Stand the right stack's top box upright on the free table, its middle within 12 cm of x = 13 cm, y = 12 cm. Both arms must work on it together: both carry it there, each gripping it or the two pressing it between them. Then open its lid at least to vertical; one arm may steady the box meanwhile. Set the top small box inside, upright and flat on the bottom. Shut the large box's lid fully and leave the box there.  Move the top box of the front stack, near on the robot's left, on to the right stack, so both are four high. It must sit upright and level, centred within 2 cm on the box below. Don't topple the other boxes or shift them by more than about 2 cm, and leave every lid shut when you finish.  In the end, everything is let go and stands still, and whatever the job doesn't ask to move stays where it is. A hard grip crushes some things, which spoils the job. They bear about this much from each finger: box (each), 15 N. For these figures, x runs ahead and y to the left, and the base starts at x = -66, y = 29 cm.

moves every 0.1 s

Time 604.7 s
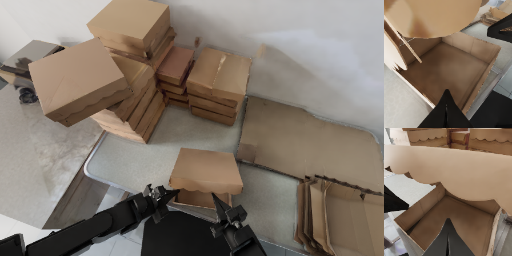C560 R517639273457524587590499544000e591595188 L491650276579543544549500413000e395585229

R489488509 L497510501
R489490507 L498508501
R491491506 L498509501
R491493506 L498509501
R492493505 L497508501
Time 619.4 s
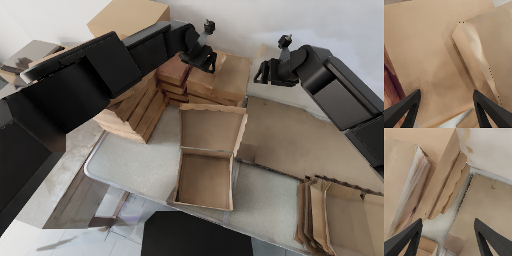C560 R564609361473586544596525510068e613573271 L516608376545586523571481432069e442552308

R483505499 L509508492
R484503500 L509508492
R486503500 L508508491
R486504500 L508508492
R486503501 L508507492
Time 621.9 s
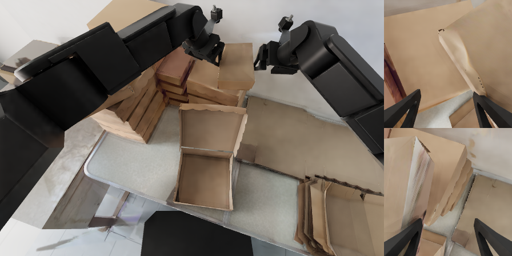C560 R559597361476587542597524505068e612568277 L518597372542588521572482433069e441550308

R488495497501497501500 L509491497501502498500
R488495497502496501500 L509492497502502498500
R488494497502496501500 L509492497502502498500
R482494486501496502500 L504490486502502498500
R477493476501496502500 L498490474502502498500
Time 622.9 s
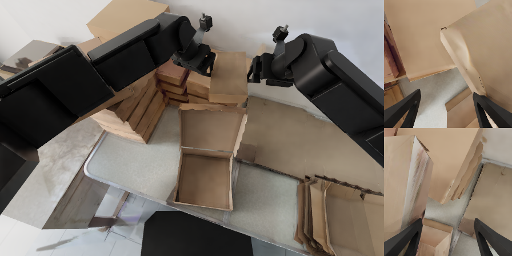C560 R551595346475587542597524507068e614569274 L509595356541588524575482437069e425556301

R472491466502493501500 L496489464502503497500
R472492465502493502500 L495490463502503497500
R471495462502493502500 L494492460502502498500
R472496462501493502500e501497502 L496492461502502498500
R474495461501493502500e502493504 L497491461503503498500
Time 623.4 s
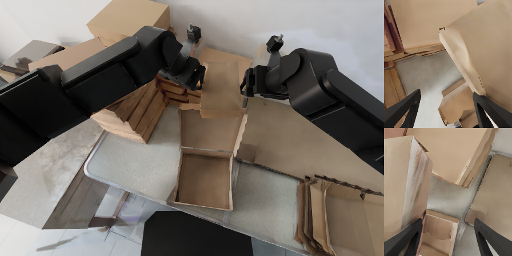C560 R544594333474587542597524509068e615569273 L502594341540588525577482439069e415559293

R476494459501492500500 L499490459503503497500
R476490464503492501500 L500490461503503497500e484501489
R477492462502492502500 L501492459502502497500e486500490
R479493459502493502500 L502491456503503498500
R480494460502493503500e499496505 L504491458503504498500
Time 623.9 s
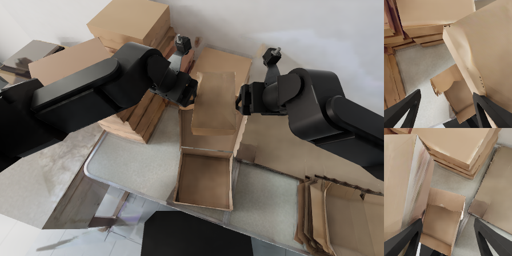C560 R538592319474586544597523513068e615567274 L497591327540587530580483442069e407560288

R482496458501492503500e499495506 L505495454501504498500
R484496456500491501500 L507495452502504498500
R484492462502492502500 L508493455503504497500
R484496461502492502500 L507496454502504497500
R485498460502493502500 L507499452502504497500e499506495
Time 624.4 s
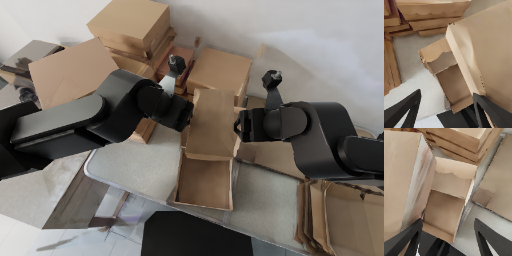C560 R536594304473586544596521517068e615567275 L494592312538586534582485445068e404563283

R484500461500492503500 L508500454501505497500e500504497
R484509467501492503500e492521488 L507509460502505497500
R485518471502494503500 L508518465502504496500
R486524468498495503500 L509524462498505498500
R488526478499496503500e499531462 L510524471500505498500
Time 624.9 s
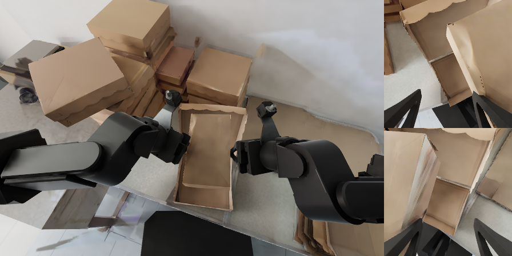C560 R534602292471585544595520523067e614574268 L492602299537586536583487446067e402568277

R490529487502497503500e502531454 L511524482502505496500
R491531487 L512527482500505496500
R492532490499499501500 L511531483499504497500
R492532496 L511529489502504497500
R492531494500499502500e498515471 L512528487500504498500e504519481
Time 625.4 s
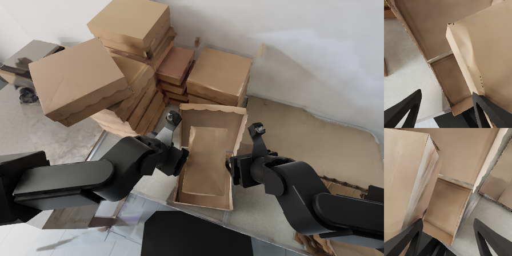C560 R533618290471583547595519525067e616582252 L492617297539584539582488444067e400573269

R493532494500499502500e497514471 L512531487500504498500e505520481
R493530498 L513528493501503496500
R492529499501499502500 L513525496501502497500
R491517498 L512513497501502497500
R490514495 L511510497501502497500
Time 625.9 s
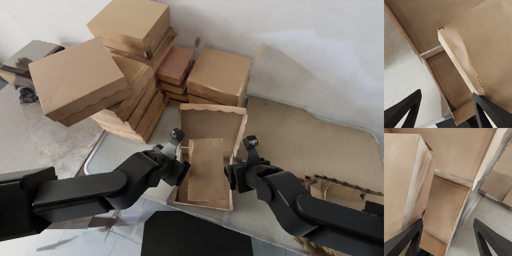C560 R535631291472582550595517526067e616585244 L493630295540583539580489442068e401578264

R488512496500499503500 L509510500502501497500
R488514494499499503500 L509512497
R488512494499499503500 L509510497
R488508495499500503500 L509506498
R488507495499500503500 L509504499
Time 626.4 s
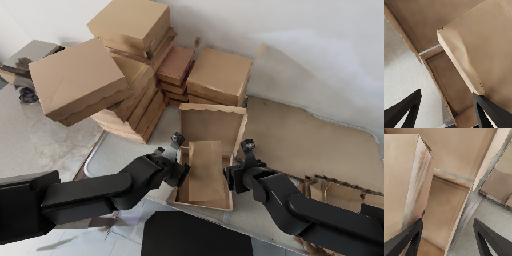C560 R535637292472581551595516526067e615586242 L493636296540582540580489442068e402580262

R488506494499499504500 L509504498
R489506494499499504500 L510503498
R489506494499499503500 L510503497
R489504494499499503500 L509501498501501498500
R488501493499499503500 L509499497
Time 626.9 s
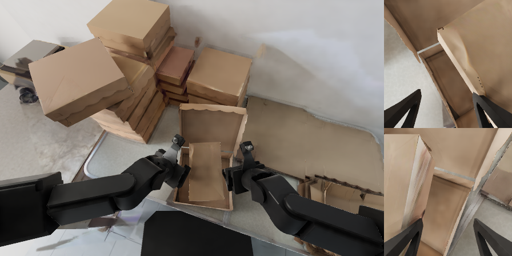C560 R535640292472581552595516526067e615587241 L493639296540582540581489442068e403581262

R488499493498499503500 L509497497501501498500
R488498493498499503500 L509496497501502497500
R487498494499499504500 L509496497501502497500
R487497495500499504500 L508496497
R487497494499499504500 L508495497
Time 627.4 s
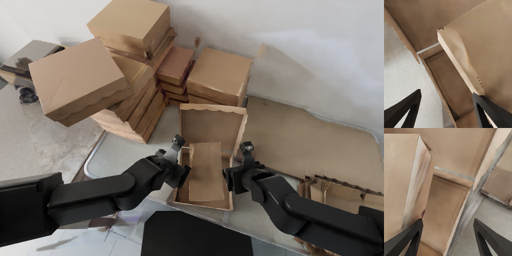C560 R535640292472581551595516526067e615587241 L493640296541582540580489442068e403581262

R487497493499499504500 L508495497
R487497493499499504500 L508495497
R488501494502502503500 L509499501503504498500
R488505494505505503500 L510503504506508498500
R486510492505506503500 L509506506508509498500
R486510492505507503500 L509506506508510498500
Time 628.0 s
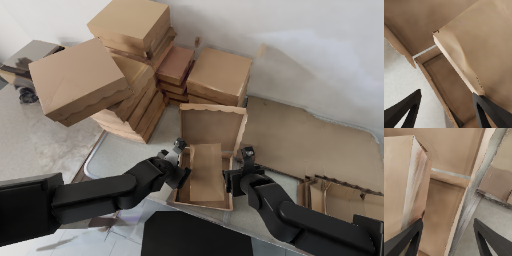C560 R536643292478577560597514519067e613590237 L494643297545579542575492435068e403581262

R485513495503504503500 L508508505505507499500
R485518494500500504500 L507512503503503499500
R486513486498499504500 L508509492
R488508477496500503500 L509504482499502498500
R487503477495499503500 L509501480496502499500
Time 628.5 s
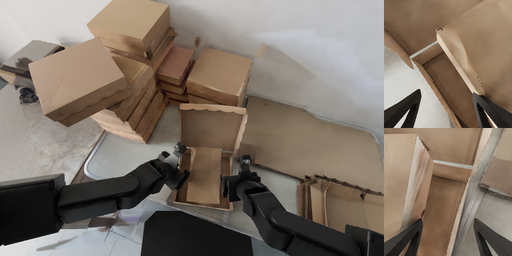C560 R535650289479577561598514517067e609593233 L493649297545578543573494432068e404581262

R486500484494499504500 L508499484495502499500
R487497492494499504500 L509497493495501498500
R487496496494499505500 L509497496494502498500
R487495502494499505500 L510496504494502498500
R488494508495500505500 L511496509495501498500
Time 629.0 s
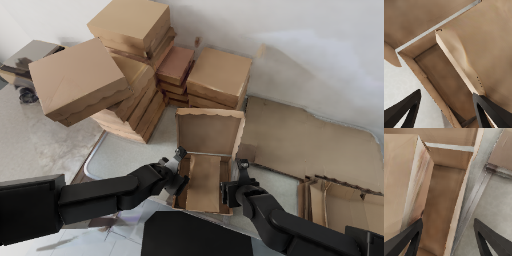C560 R534653284478584549597517515067e609593233 L493653292544584531573487433068e404582262

R489498512498500505500 L512500513e508505503
R490507508499500504500 L513506510500501497500
R490514503499500503500 L511512505
R488516500499499503500 L509515502
R488515499499499503500 L509514499
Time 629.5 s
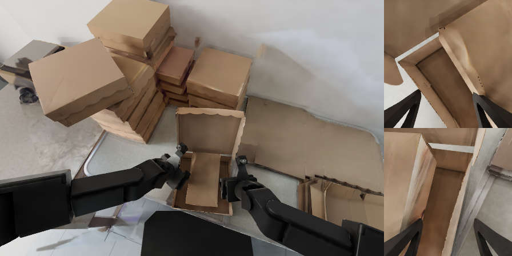C560 R535659287476584548597519515067e608593234 L494658297544584531573486433068e406583264

R489513498e489508492 L509513496498501498500
R489510498e489508492 L509510496
R487504499500501503500 L509505497
R486502498500500503500 L509505497
R485503498500500503500 L509507496
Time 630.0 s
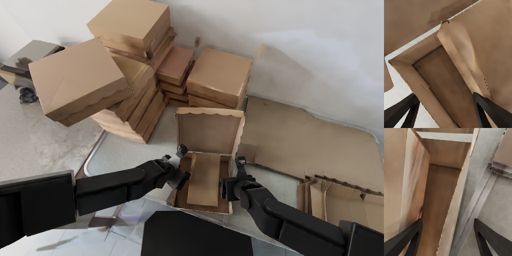C560 R535663289477584548597518514067e607594233 L494662297545584530573485433069e408584264

R485505497499500504500 L509509496
R486506496499500504500 L510509494
R487508496499500503500 L510509494
R488507495 L511506492
R488504494498500502500 L511503492
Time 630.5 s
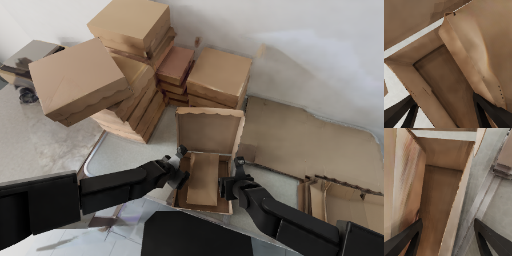C560 R535665290476583550597519515068e606595233 L493665298545584531573486433069e409585264

R488503493498500502500 L511501492
R488503493498500503500 L511501492
R488502494498500503500 L511500492
R488503493498500502500 L511500492
R488502494498499502500 L511500492
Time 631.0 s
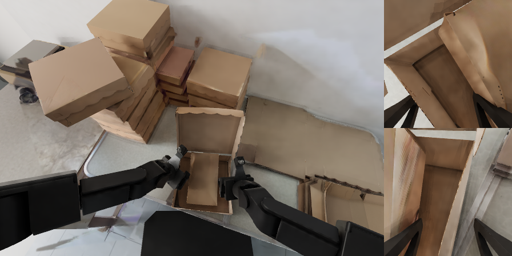C560 R535665290476583550597519514068e606595233 L493665298545584531573486433069e409585264

R488502493498499502500 L511500492
R488502494498499502500 L511500492
R488498493498499502500 L511496492
R488493493498499502500 L511492492
R487489492499499503500 L511488491
R487486493500499503500 L510485490
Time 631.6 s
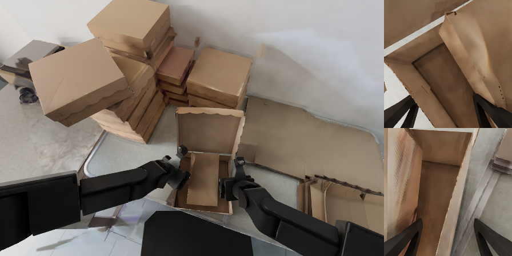C560 R535665289478585547597518513068e606595233 L493664298543585530574486434069e409585264

R486487491499499504500 L510487487498502497500
R487490487498498504500 L510491485497502497500
R488495486497498504500 L512495486496502497500
R489498487496498504500 L511497487496502497500
R488501490496499504500 L511499491497502497500
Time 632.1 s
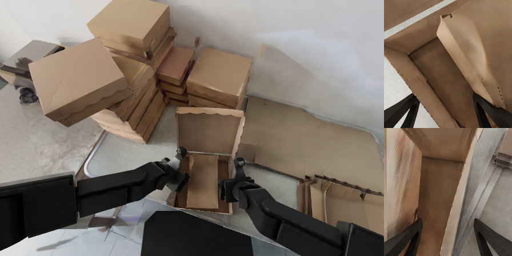C560 R534664286477587544597520512068e606595233 L492664294543587526574483435069e408585263

R489502493497499503500 L511501494498502497500
R490502494498499503500 L512501495499502498500
R489503495498499503500 L512501496
R489504496499499503500 L512502496
R490502497 L512500495500501497500
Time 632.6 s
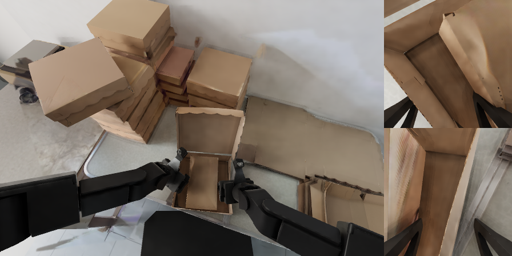C560 R534666285475587542597521513068e606595233 L493667294543587524574482435069e409585263

R489501496 L511498495
R488499496 L511497494
R488498496 L511497495
R488498496 L511497495
R488497497 L511497495
R490498497 L511496495
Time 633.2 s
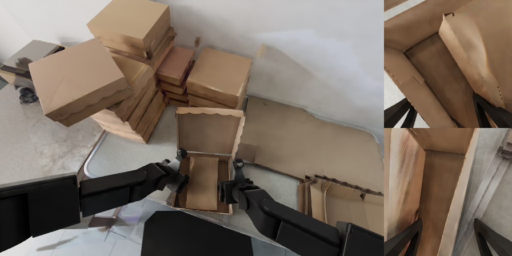C560 R534667285475587542597521513068e606595233 L493667294543587524574482435069e409585263

R490498497 L511496496
R490498497 L511495496
R495497497 L506495497
R500497496 L501495497
R505496496 L497494498
R511496494 L493494499
R508488494 L492487499
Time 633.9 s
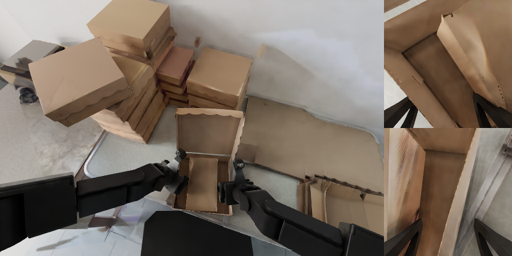C560 R534666284473587541596524514068e607594232 L493666293546586523572479434069e407584263

R509482495 L491482500
R506472496 L491473500
R505467495 L489468502
R505464495 L490464503
R503464494 L491464503
